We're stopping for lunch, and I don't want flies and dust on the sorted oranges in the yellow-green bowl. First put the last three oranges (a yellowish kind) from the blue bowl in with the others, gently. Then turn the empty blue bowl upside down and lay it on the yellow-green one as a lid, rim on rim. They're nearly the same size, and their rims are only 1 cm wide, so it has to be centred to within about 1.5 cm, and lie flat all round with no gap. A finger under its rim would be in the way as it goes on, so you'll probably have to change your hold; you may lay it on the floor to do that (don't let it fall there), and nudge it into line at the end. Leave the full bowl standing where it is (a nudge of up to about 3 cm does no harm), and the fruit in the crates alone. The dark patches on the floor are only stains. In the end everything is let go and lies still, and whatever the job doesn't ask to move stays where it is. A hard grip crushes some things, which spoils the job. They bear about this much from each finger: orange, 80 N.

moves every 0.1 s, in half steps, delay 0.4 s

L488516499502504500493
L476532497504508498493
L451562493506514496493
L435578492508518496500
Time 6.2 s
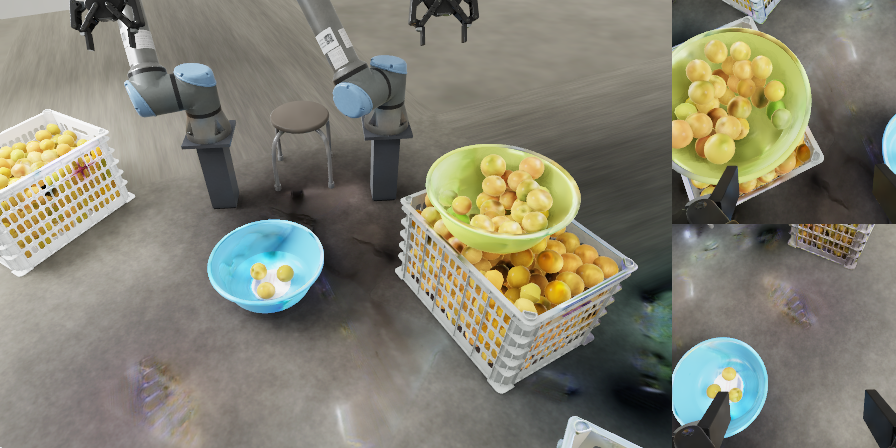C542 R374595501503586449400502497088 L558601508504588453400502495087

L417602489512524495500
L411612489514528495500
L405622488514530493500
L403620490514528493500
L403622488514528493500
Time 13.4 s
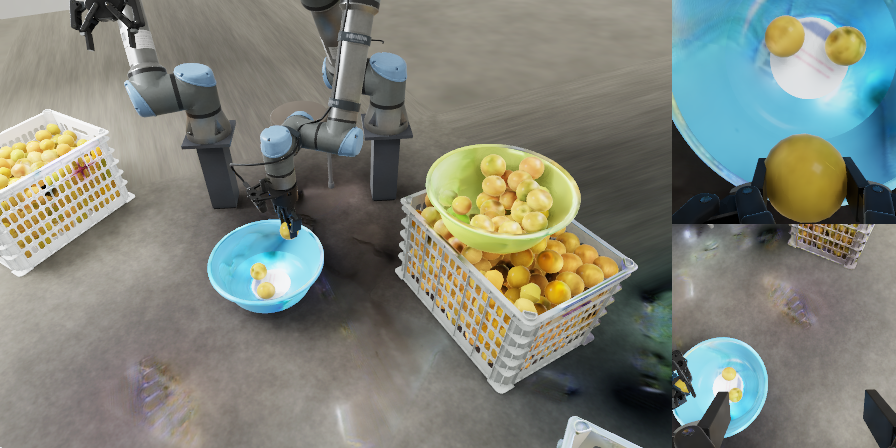C542 R374595501503586449400502497088 L464720493501600501449500586050

L614406493502510500490
L614406493502510500490
L614406493502510498490
L614404491500510498490
L616402491500510498490
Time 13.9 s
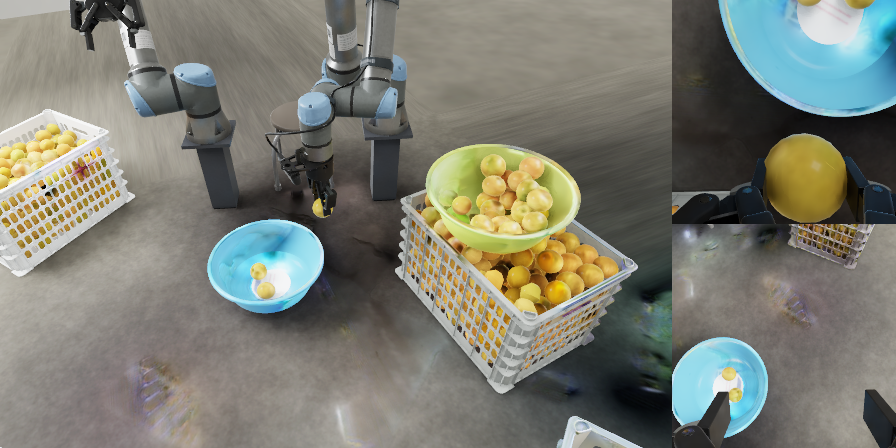C542 R374595501503586449400502497088 L490698491501600501456499590050

L616402491500510500490
L616404489500510500490
L616406491500510500490
L616406491500510498490
L620408491500510498490
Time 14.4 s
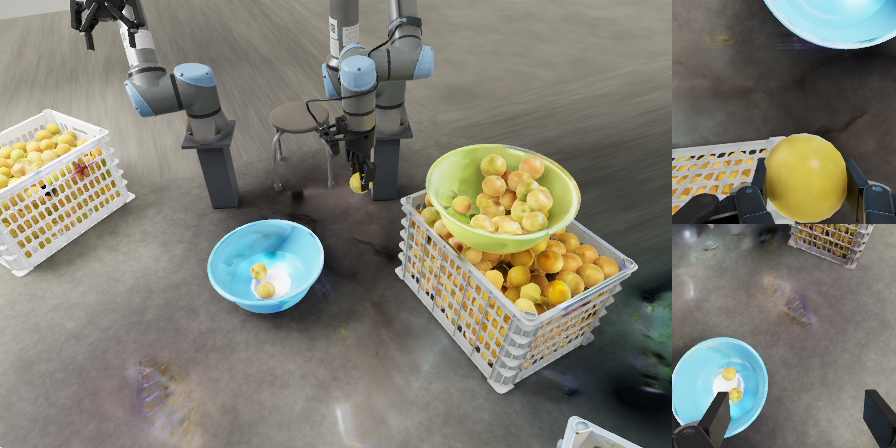C542 R374595501503586449400502497088 L516676490501600502463499593050

L622412491500510498490
L626418491500510500490
L626422493502510500490
L630426492502508500490
L630428492502508498490
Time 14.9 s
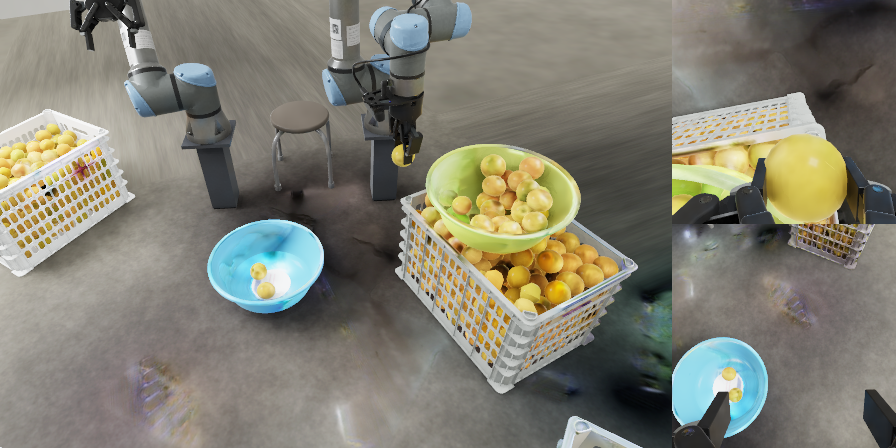C542 R374595501503586449400502497088 L542656488502600502471499596050

L622446493
L610462492
L568504496
L534530498
L506532500
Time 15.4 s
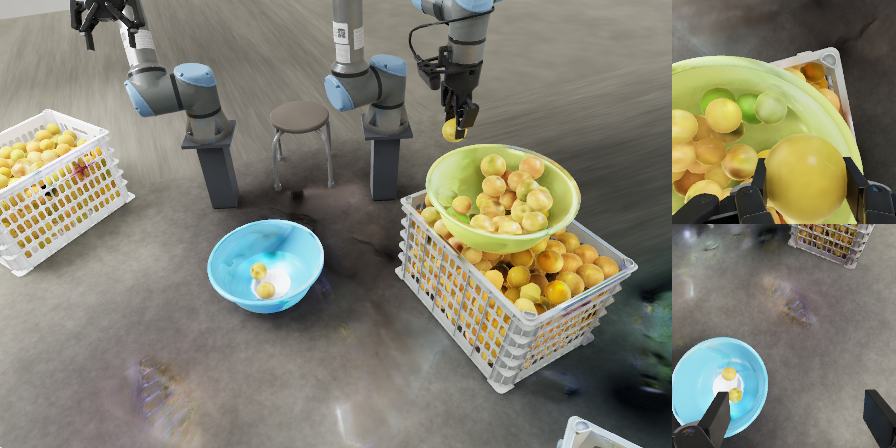C542 R374595501503586449400502497088 L571639486503600503477498597050

L504514500
hold
hold
hold
L502520500
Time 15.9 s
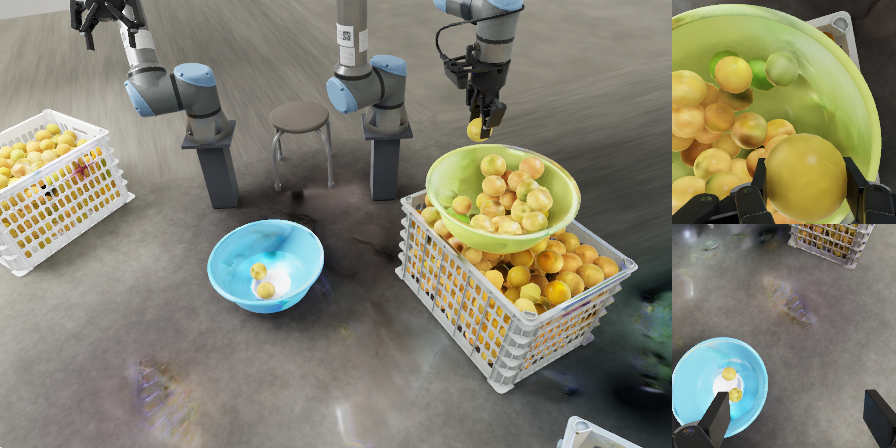C542 R374595501503586449400502497088 L579641486503600503477498597050

L502540500
L500576502500502500490
L498594502
L498610502
L498610500
L498612500500502500490
L498610500
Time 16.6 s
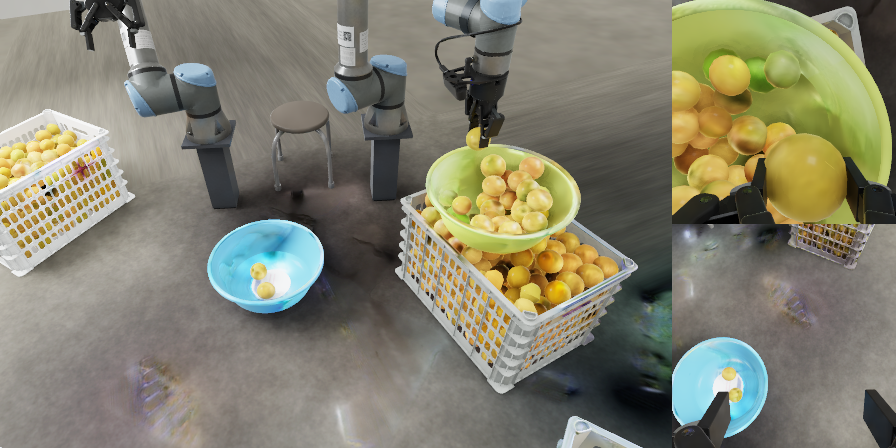C542 R374595501503586449400502497088 L580652486503600503478498598050

L498598502
L498584502
L498570502
L500564502
L500550502
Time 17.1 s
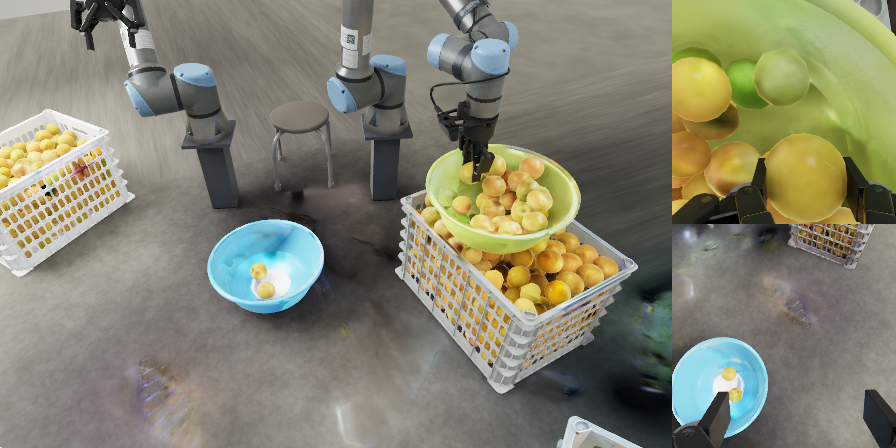C542 R374595501503586449400502497088 L580677486503600502479498598050

L500540502
L500530502
L500530502
L500518502
L498510502
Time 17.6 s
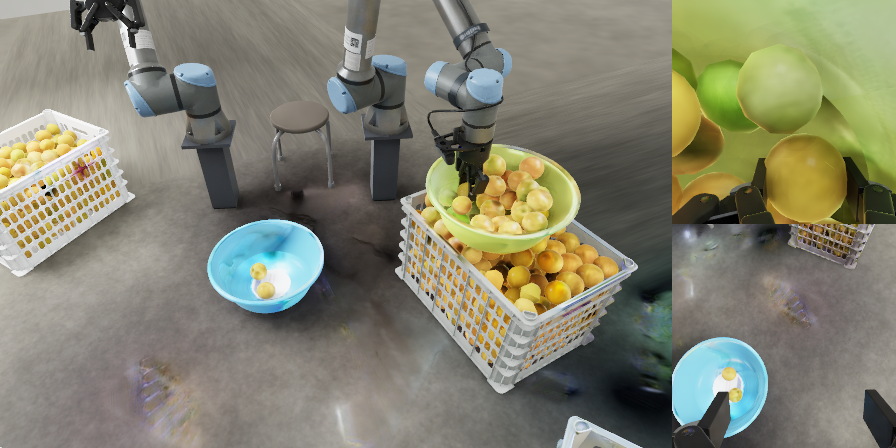C542 R374595501503586449400502497088 L580690486503600502479498598050

hold
hold
hold
hold
L500500500500502500517
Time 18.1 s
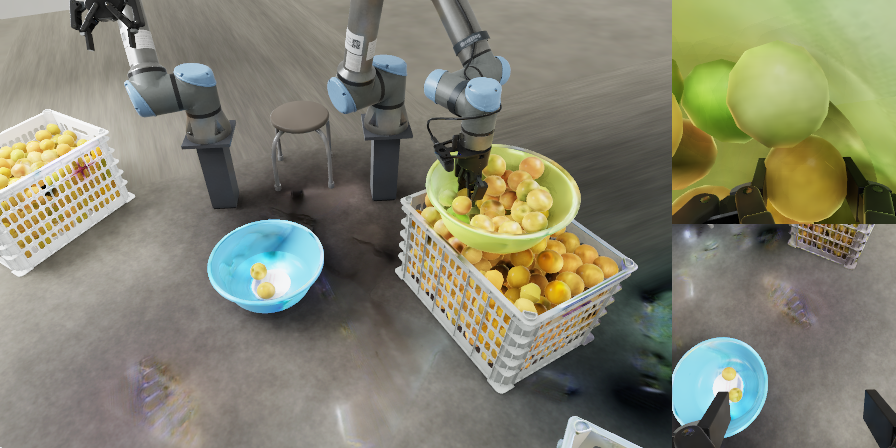C542 R374595501503586449400502497088 L580693486503600503479498598050

L500498500500502500517
L500498500500500500517
L500498500500500500513
L500480500
L500462500
L500434498
L502420498
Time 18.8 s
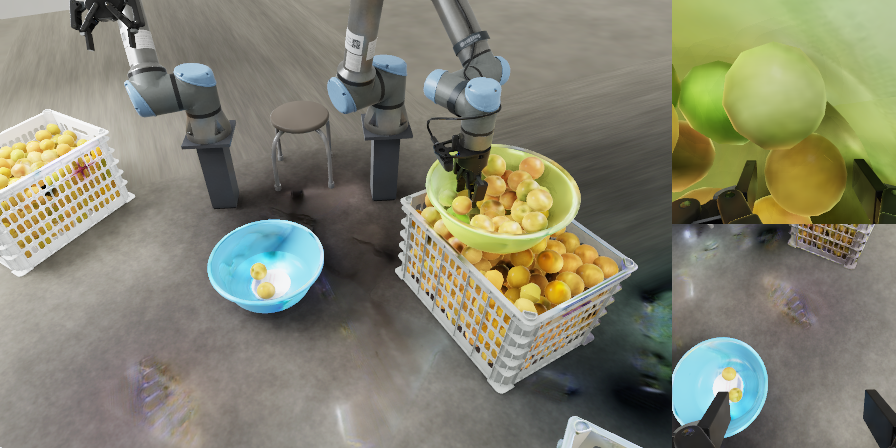C542 R374595501503586449400502497088 L580693486503600503479498598067

L502392498
L500376498
L494364498
L488362499500498500500
L440406496500490500500
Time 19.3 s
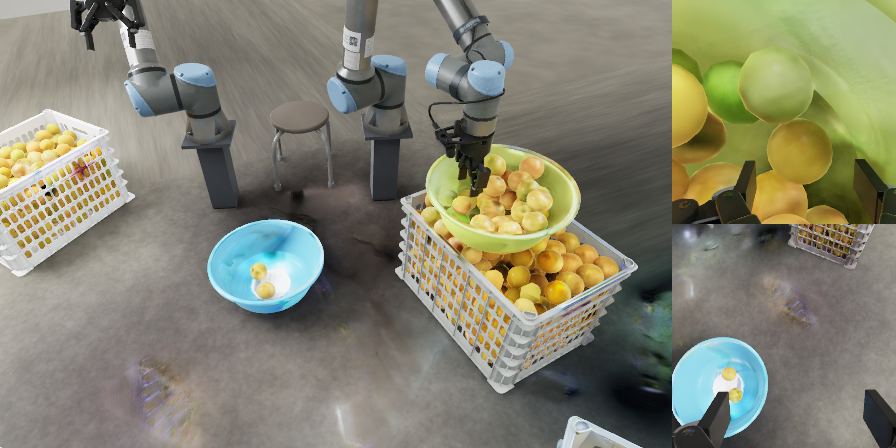C542 R374595501503586449400502497088 L580679486503600503480498598067

L395450492498482500500
L357498490498478500500
L353510491498476502500
L351528491500476502500
L353536491500476500500
